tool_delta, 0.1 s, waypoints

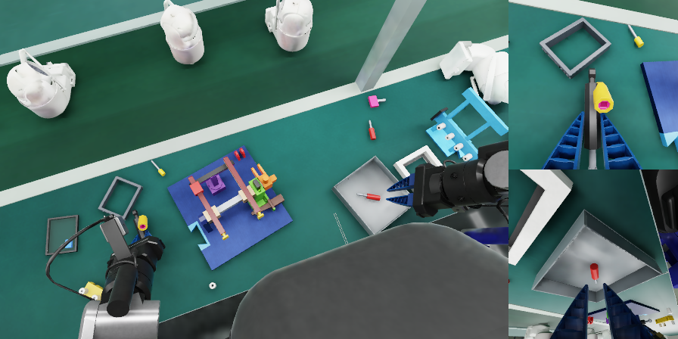R 336 819 224, -49 87 11, -23 0 -97, 19. L -272 850 126, -19 75 64, 89 -14 43, 20. Camera 878, 0 94 33, 100 0 0

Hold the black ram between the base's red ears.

R500501500501501501499 L497500503501499501480
